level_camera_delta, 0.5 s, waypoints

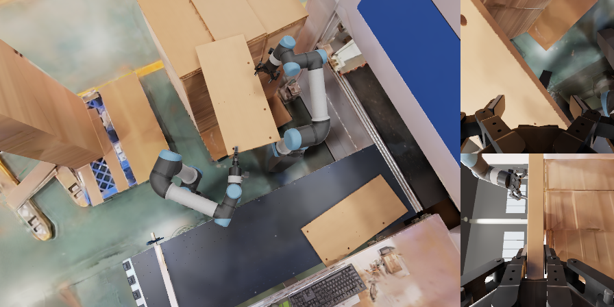R 36 1454 323, 6 0 100, 0 100 0, 18. L 194 1413 759, -35 92 -19, 90 27 -34, 85. Camera 1941, 0 98 20, 100 0 0

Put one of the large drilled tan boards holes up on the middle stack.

R500500500500500500482 L524488467573433470501
